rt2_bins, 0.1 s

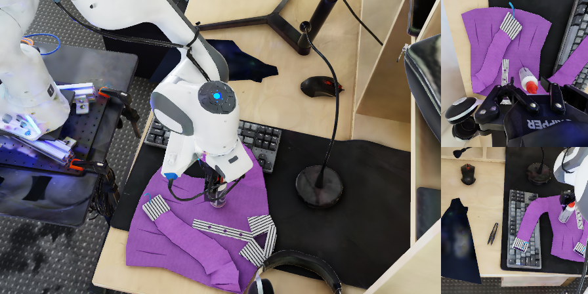R 515 -183 107, -3 0 -100, 0 100 0, 70. Camera 608 -701 1120, -8 52 -85, 99 16 1

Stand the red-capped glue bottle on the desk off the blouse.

0 128 128 128 127 128 128 168
